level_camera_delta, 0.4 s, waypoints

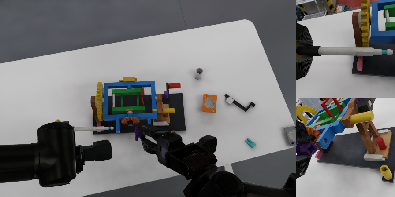R -20 939 246, -58 66 48, 3 60 -80, 22. L -264 942 260, -22 79 58, 3 60 -80, 19. Camera 1099, 0 93 37, 100 0 0

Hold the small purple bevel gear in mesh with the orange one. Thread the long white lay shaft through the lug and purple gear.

R503504505500500500487 L510503500505500500486
